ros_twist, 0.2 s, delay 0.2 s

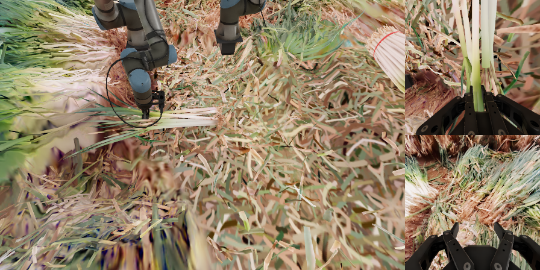R 374 -342 623, 49 -1 -87, -1 -100 0, 87. L -551 219 103, 33 12 -94, -94 4 -33, 22. Camera -1323 -6 873, 62 -4 -79, -9 -100 -2

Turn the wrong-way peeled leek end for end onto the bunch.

right_twist: {linear: {x: 0.000, y: 0.000, z: 0.000}, angular: {x: 0.00, y: 0.00, z: 0.00}}
right_gripper: {position: 0.087}
left_twist: {linear: {x: -0.001, y: 0.000, z: 0.002}, angular: {x: 0.00, y: 0.00, z: 0.00}}
left_gripper: {position: 0.036}
